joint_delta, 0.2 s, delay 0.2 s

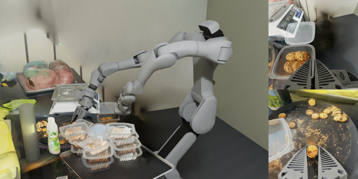R joints -32 -35 -50 -52 35 -43 26, 499 -267 21, 53 27 -81, 46 -89 0, 36. L joints -15 2 148 -82 -87 -12 -13, 222 -200 48, 4 -67 -74, -99 10 -14, 9. Base. Camera 581 1455 859, -25 -90 -34, -96 27 0

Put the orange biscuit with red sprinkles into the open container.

R469413550324552396466499 L500500500500500500500497 B500500500
